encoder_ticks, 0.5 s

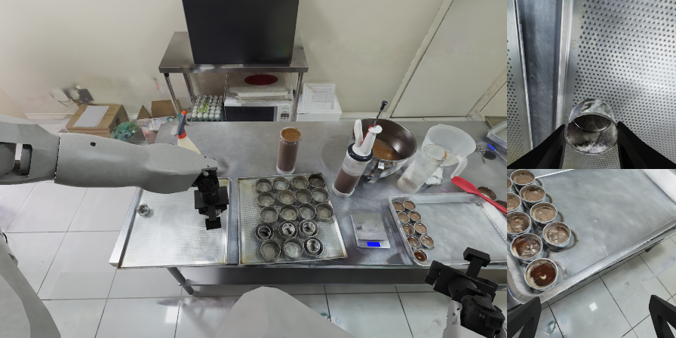R joints 6 -9 1 98 0 -41 0, 593 -280 99, 77 -7 -63, 3 -99 15, 89. L joints 48 75 -88 -104 -30 -10 55, 402 412 84, -1 1 -100, -67 74 2, 41. Torso joints -46. Base. Head 31 51. Camera 121 81 825, 53 33 -78, 53 -85 0
2116,1946,2058,3164,2049,1576,2050,89,2593,2906,1047,870,1705,1931,2679,41,-46,0,0,2048,2405,2632

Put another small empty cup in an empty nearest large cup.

2116,1946,2058,3164,2049,1576,2050,89,2604,2767,1052,843,1713,2069,2774,39,-46,0,0,2048,2405,2630
